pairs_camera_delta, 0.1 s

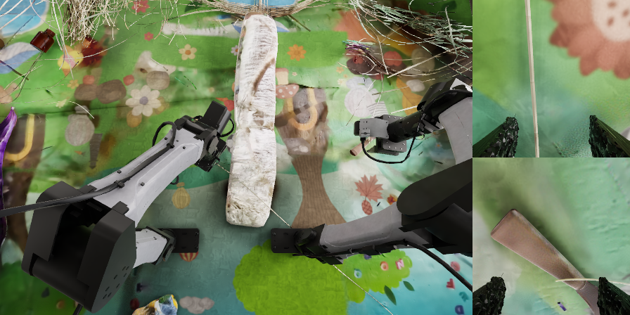R 437 -52 605, -1 19 98, 15 -97 19, 65. L -81 -3 622, 0 17 99, 57 -81 14, 52. Camera 635, 1 -18 -98

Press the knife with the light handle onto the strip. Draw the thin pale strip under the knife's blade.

R: position x=+0 y=+0 z=+3 rotation rx=-0.1 ry=+0.1 rz=-0.4 grip=+1 | L: position x=-4 y=+5 z=+4 rotation rx=-0.8 ry=-0.8 rz=-0.1 grip=-1
